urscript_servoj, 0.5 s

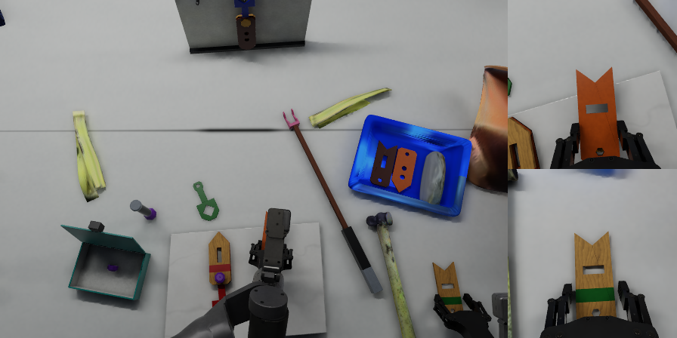R joints 54 87 -98 -104 91 5 -16, 418 -419 16, 67 3 -74, 4 -100 0, 58. L joints -73 14 91 -81 -128 21 66, 523 -14 65, 50 -7 -86, -13 -99 0, 47. Camera 451 8 864, 30 3 -95, 2 -100 -2
servoj([0.9432, 1.5168, -1.7167, -1.8191, 1.5900, 0.0811, -0.2814]) # right
rq_move(51) # right
servoj([-1.2735, 0.2471, 1.5938, -1.4093, -2.2331, 0.3585, 1.1534]) # left
rq_move(89) # left

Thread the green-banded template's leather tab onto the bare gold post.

rq_move(47) # right
servoj([-1.2552, 0.2392, 1.6106, -1.3918, -2.2110, 0.3461, 1.1289]) # left
rq_move(246) # left
